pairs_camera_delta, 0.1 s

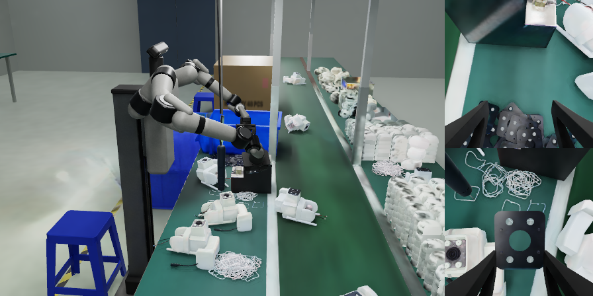R 122 90 1685, -7 57 82, 99 -9 14, 44. L 119 -26 2162, -1 92 -39, -100 -1 2, 59. Camera 870, 0 -94 -34

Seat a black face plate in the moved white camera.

R: position x=-7 y=+13 z=-10 rotation rx=-6.5 ry=-1.1 rz=-1.3 grip=-6 | L: position x=-9 y=+9 z=+38 rotation rx=+6.5 ry=-1.5 rz=-0.3 grip=+1
